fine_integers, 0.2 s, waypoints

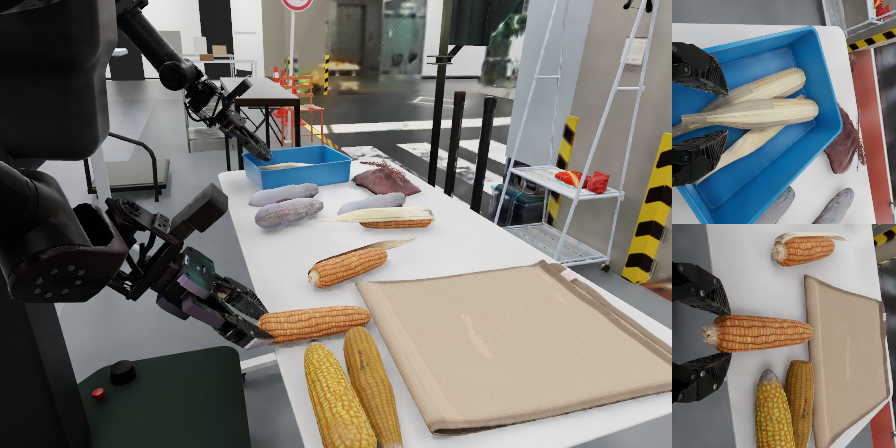R 248 -324 23, 72 1 -69, -7 -99 -8, 43. L 371 467 69, 68 -20 -70, -28 -96 -1, 41. Camera 189 -874 426, 26 88 -40, 96 -28 0
24849,-32376,2294,-28400,1482,-12144,4318,37111,46670,6904,27779,-4061,11578,4144

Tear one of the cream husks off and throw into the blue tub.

24952,-33195,2506,-28368,1435,-12195,2978,37123,46672,6890,27781,-4058,11580,4174
